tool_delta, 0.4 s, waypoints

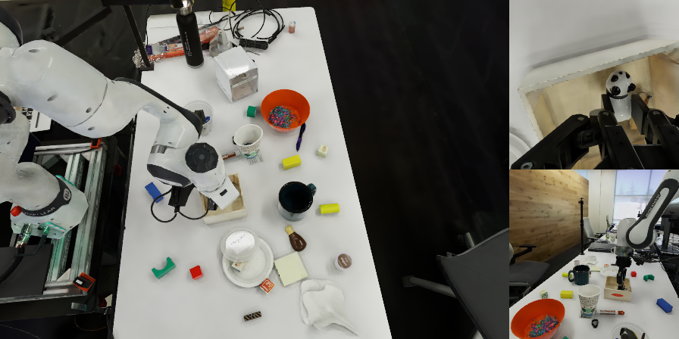R -126 952 397, -3 99 15, 4 -15 99, 24. Camera 999, 0 89 45, 100 1 0

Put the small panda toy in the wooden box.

R500506508497499500476
